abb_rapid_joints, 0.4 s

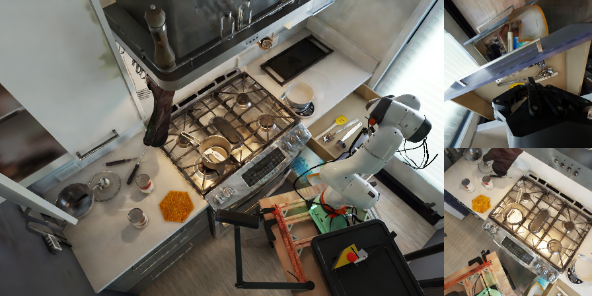R joints -58 31 7 -124 39 158 -88, 376 -437 23, 30 6 -95, 1 100 7, 0. Camera -321 627 1531, 47 -11 -88, -24 -97 0
MoveAbsJ [-58.3,30.7,7.3,-124.5,38.8,158.0,-88.1], vmax, fine, tool0;
g_MoveTo 0.2;

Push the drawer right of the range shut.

MoveAbsJ [-72.7,35.0,12.8,-122.7,40.9,154.5,-114.8], vmax, fine, tool0;
g_MoveTo 0.0;
